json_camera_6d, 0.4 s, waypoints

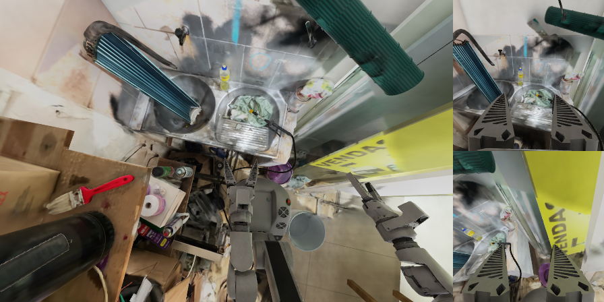R 576 126 670, 4 -68 73, 88 38 30, 119. L 60 43 654, 4 -86 51, 100 4 -2, 119. Camera 974, -1 -15 -99
{"right": {"position": [0.576, 0.126, 0.670], "rotation": [0.479, -0.631, -0.611, 0.877, 0.379, 0.296], "gripper": 0.119}, "left": {"position": [0.060, 0.043, 0.654], "rotation": [0.008, -0.508, -0.861, 0.999, 0.041, -0.015], "gripper": 0.119}}

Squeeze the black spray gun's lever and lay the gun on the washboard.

{"right": {"position": [0.576, 0.126, 0.670], "rotation": [0.479, -0.631, -0.611, 0.877, 0.379, 0.296], "gripper": 0.119}, "left": {"position": [0.094, 0.010, 0.690], "rotation": [-0.233, -0.578, -0.782, 0.970, -0.078, -0.231], "gripper": 0.118}}
